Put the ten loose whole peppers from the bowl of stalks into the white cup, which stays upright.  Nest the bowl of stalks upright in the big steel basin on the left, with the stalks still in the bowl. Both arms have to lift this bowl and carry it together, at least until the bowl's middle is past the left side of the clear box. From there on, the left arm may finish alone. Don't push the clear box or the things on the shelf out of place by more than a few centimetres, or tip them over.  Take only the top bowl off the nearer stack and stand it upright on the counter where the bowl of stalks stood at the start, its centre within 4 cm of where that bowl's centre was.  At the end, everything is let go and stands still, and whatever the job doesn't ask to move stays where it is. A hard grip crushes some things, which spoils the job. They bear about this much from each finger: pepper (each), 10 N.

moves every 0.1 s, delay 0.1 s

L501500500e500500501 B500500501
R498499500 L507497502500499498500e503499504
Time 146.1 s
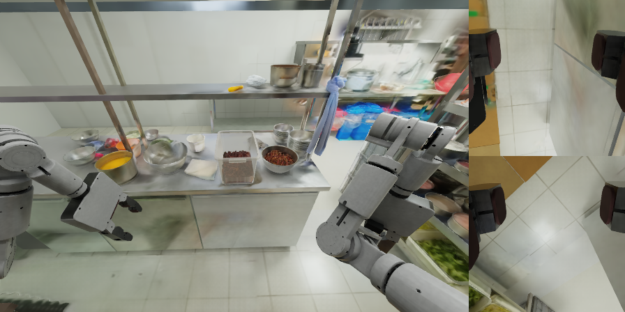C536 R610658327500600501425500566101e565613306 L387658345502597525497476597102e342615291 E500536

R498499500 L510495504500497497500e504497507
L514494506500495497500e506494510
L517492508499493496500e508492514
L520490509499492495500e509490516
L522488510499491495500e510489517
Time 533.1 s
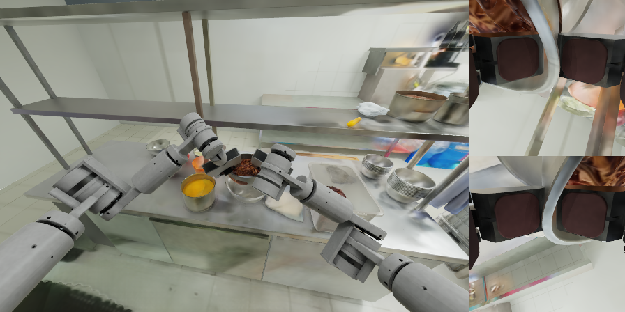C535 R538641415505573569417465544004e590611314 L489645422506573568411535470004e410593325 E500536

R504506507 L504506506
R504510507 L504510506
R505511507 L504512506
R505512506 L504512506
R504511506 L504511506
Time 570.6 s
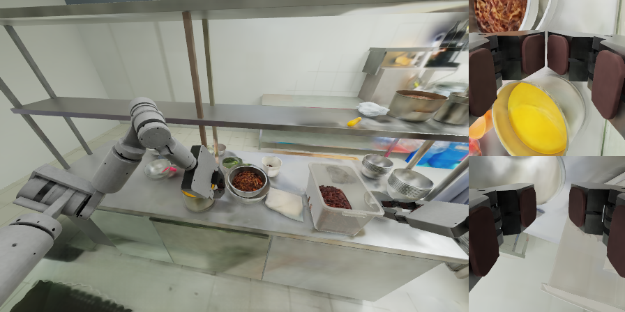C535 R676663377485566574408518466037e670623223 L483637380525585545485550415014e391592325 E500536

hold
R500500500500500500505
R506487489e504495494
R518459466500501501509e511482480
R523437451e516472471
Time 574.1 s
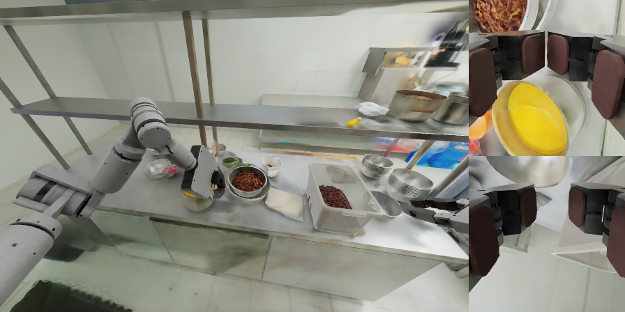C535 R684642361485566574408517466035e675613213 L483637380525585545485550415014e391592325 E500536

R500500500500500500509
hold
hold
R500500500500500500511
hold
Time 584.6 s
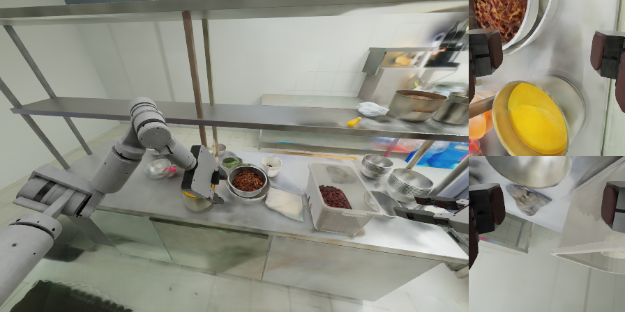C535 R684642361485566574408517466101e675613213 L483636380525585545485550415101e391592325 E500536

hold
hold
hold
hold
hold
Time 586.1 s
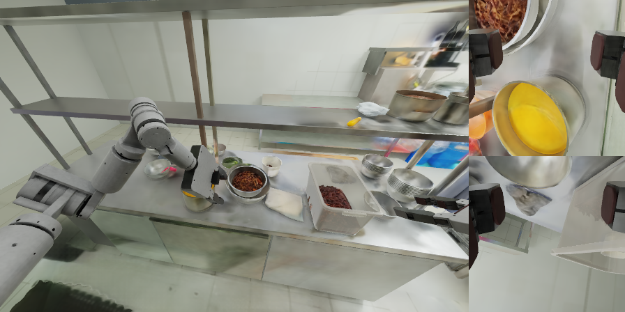C535 R684642361485566574408517466101e675613213 L483636380525585545485550415101e391592325 E500536

hold
hold
hold
hold
hold
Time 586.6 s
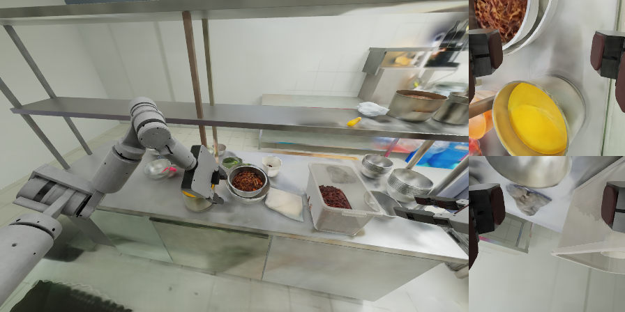C535 R684642361485566574408517466101e675613213 L483636380525585545485550415101e391592325 E500536

hold
hold
hold
hold
hold
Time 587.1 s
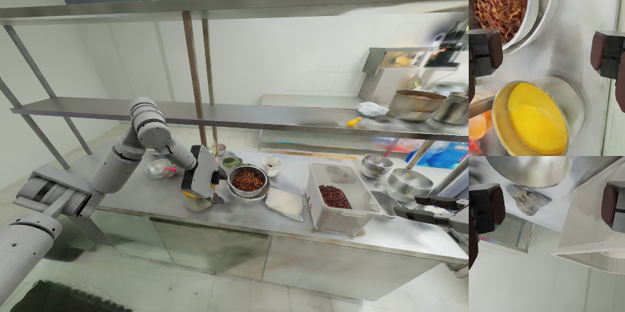C535 R684642361485566574408517466101e675613213 L483636380525585545485550415101e391592325 E500536

hold
hold
hold
hold
hold
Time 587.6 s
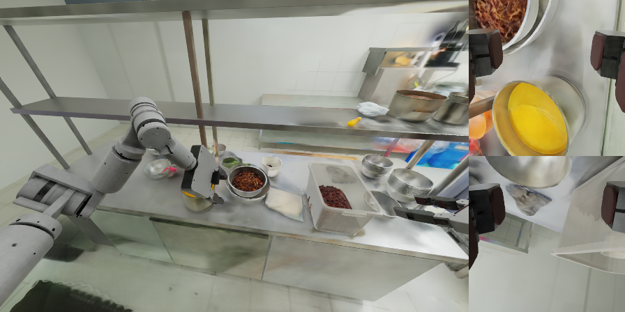C535 R684642361485566574408517466101e675613213 L483636380525585545485550415101e391592325 E500536

hold
hold
hold
hold
hold
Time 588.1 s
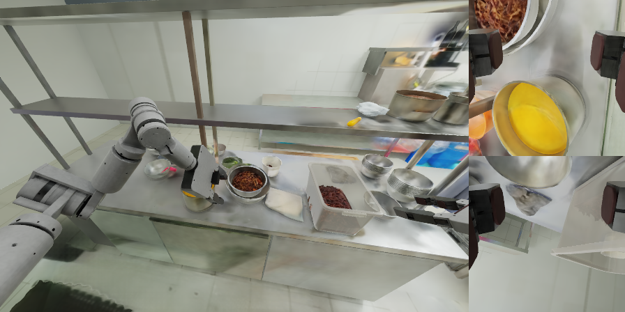C535 R684642361485566574408517466101e675613213 L483636380525585545485550415101e391592325 E500536

hold
hold
hold
hold
hold
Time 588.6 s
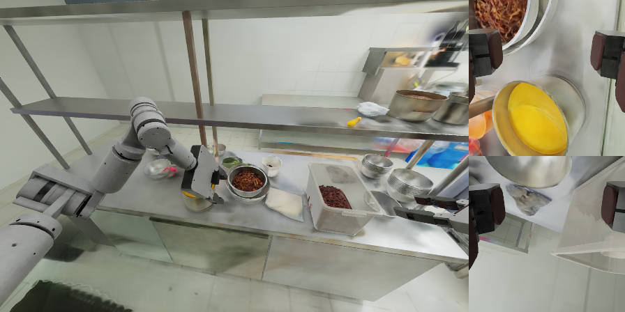C535 R684642361485566574408517466101e675613213 L483636380525585545485550415101e391592325 E500536

hold
hold
hold
hold
hold
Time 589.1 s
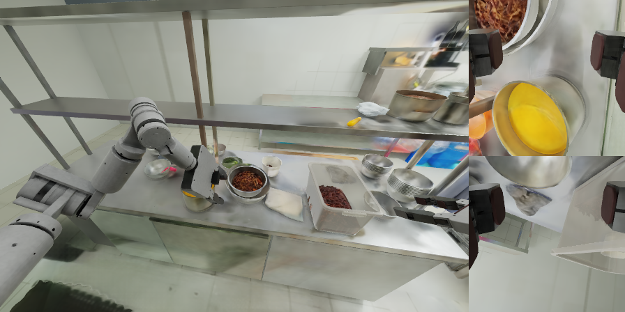C535 R684642361485566574408517466101e675613213 L483636380525585545485550415101e391592325 E500536

hold
hold
hold
hold
hold
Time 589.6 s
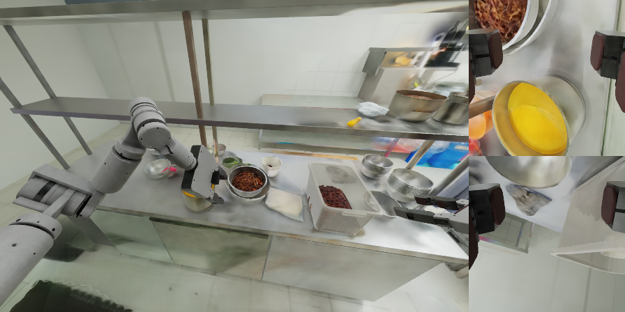C535 R684642361485566574408517466101e675613213 L483636380525585545485550415101e391592325 E500536

hold
hold
hold
hold
hold
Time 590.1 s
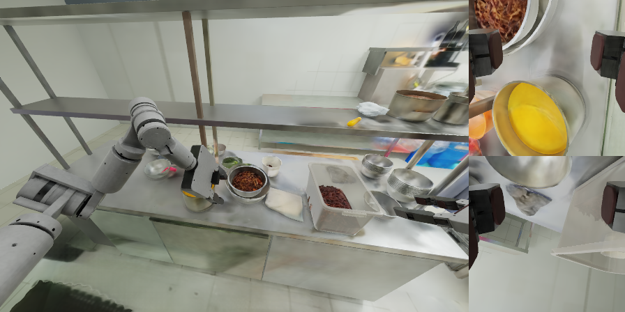C535 R684642361485566574408517466101e675613213 L483636380525585545485550415101e391592325 E500536

hold
hold
hold
hold
hold
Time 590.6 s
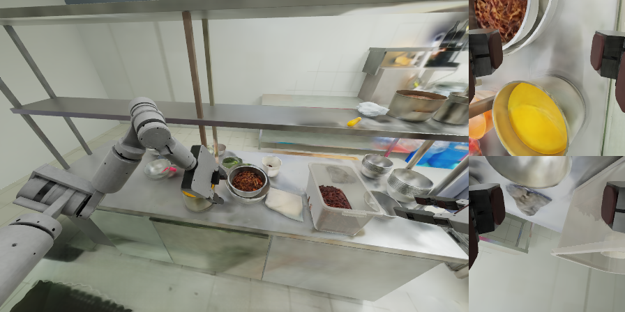C535 R684642361485566574408517466101e675613213 L483636380525585545485550415101e391592325 E500536

hold
hold
hold
hold
hold
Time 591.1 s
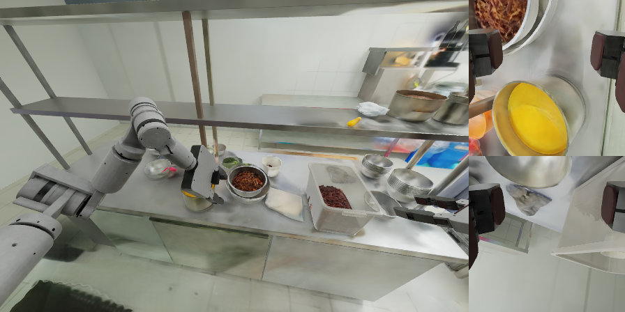C535 R684642361485566574408517466101e675613213 L483636380525585545485550415101e391592325 E500536

hold
hold
hold
hold
hold
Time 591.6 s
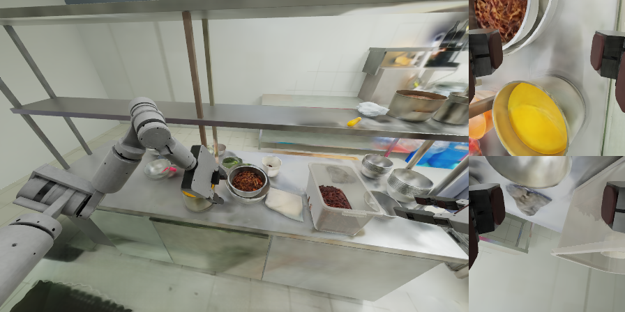C535 R684642361485566574408517466101e675613213 L483636380525585545485550415101e391592325 E500536

hold
hold
hold
hold
hold
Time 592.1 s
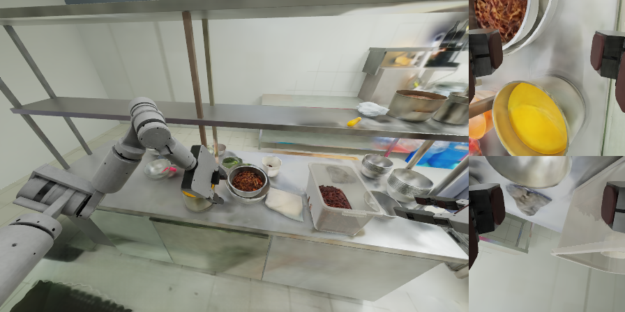C535 R684642361485566574408517466101e675613213 L483636380525585545485550415101e391592325 E500536

hold
hold
hold
hold
hold
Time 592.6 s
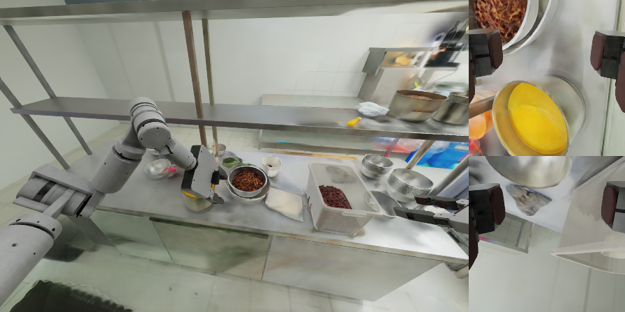C535 R684642361485566574408517466101e675613213 L483636380525585545485550415101e391592325 E500536

hold
hold
hold
hold
hold
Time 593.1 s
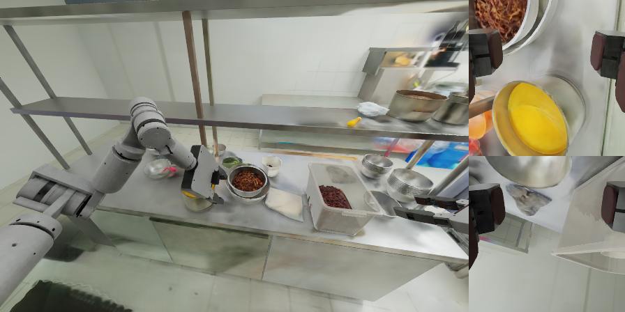C535 R684642361485566574408517466101e675613213 L483636380525585545485550415101e391592325 E500536

hold
hold
hold
hold
hold
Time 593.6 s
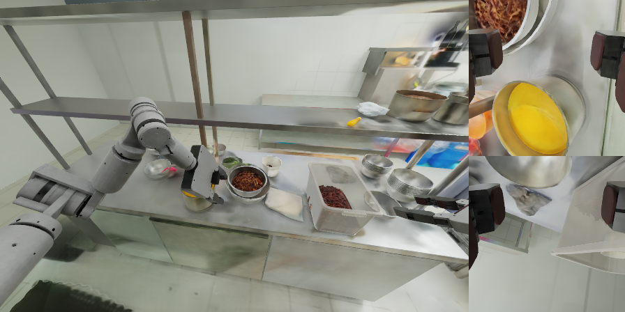C535 R684642361485566574408517466101e675613213 L483636380525585545485550415101e391592325 E500536

hold
hold
hold
hold
hold
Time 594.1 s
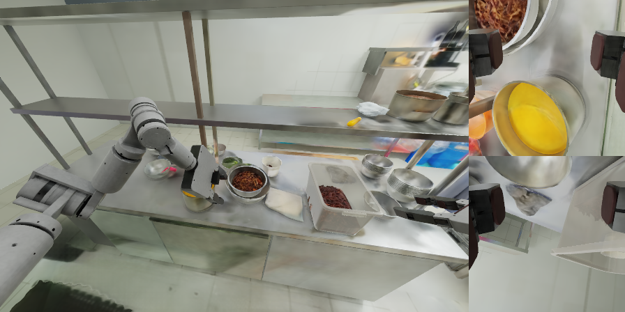C535 R684642361485566574408517466101e675613213 L483636380525585545485550415101e391592325 E500536

hold
hold
hold
hold
hold
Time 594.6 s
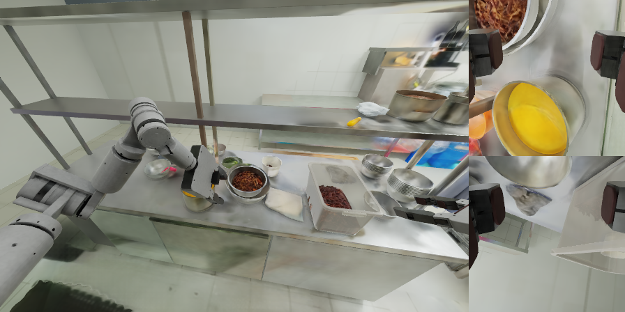C535 R684642361485566574408517466101e675613213 L483636380525585545485550415101e391592325 E500536

hold
hold
hold
hold
hold
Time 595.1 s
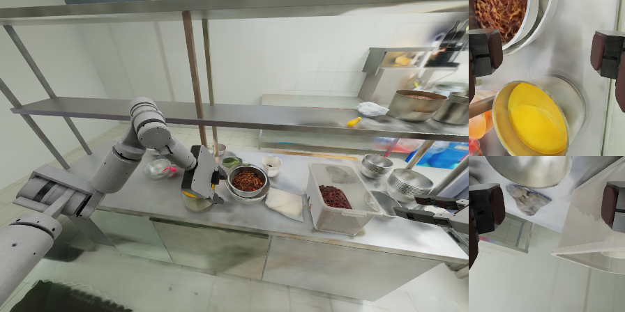C535 R684642361485566574408517466101e675613213 L483636380525585545485550415101e391592325 E500536

hold
hold
hold
hold
hold
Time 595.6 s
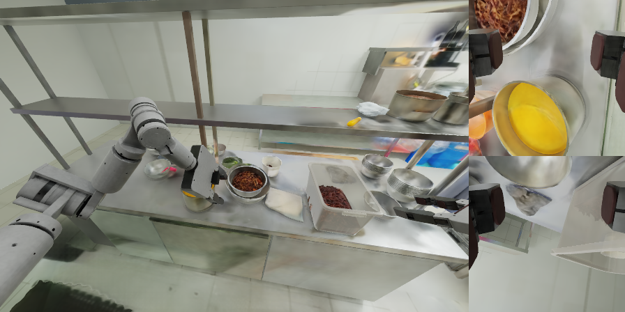C535 R684642361485566574408517466101e675613213 L483636380525585545485550415101e391592325 E500536

hold
hold
hold
hold
hold
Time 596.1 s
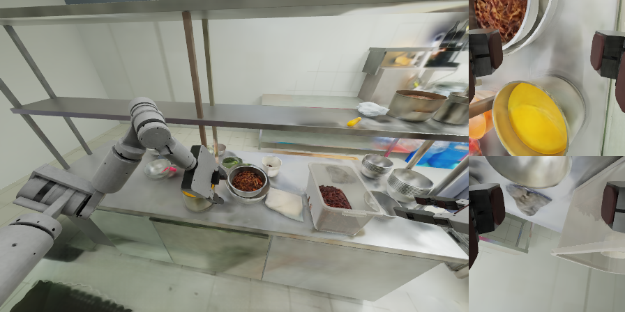C535 R684642361485566574408517466101e675613213 L483636380525585545485550415101e391592325 E500536

hold
hold
hold
hold
hold
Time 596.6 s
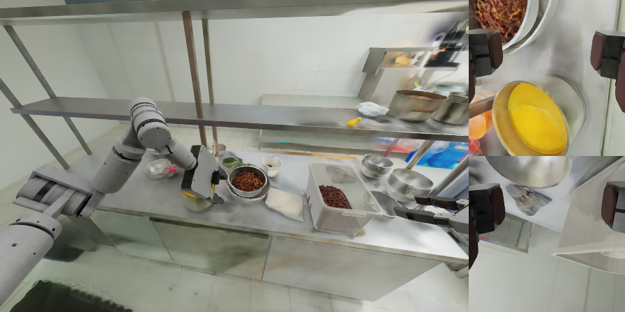C535 R684642361485566574408517466101e675613213 L483636380525585545485550415101e391592325 E500536

hold
hold
hold
hold
hold
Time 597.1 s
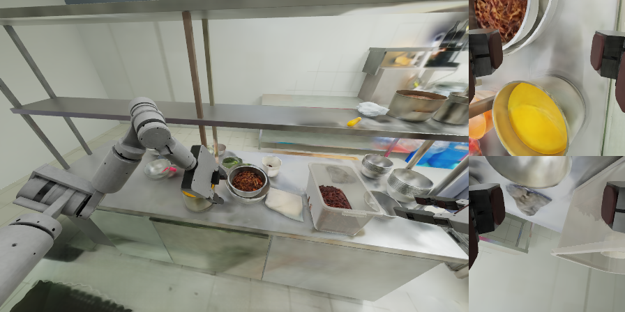C535 R684642361485566574408517466101e675613213 L483636380525585545485550415101e391592325 E500536

hold
hold
hold
hold
hold
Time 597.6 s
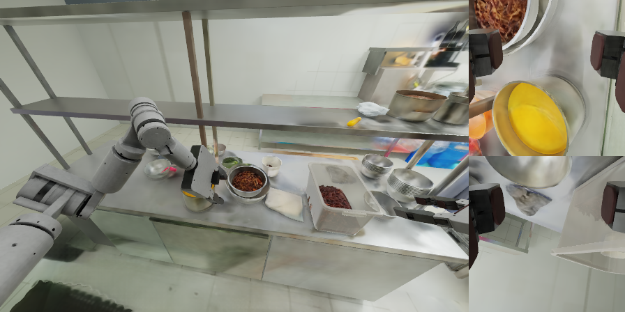C535 R684642361485566574408517466101e675613213 L483636380525585545485550415101e391592325 E500536

hold
hold
hold
hold
hold
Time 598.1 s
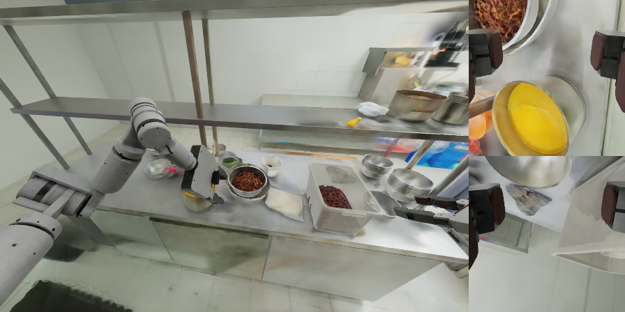C535 R684642361485566574408517466101e675613213 L483636380525585545485550415101e391592325 E500536

hold
hold
hold
hold
hold
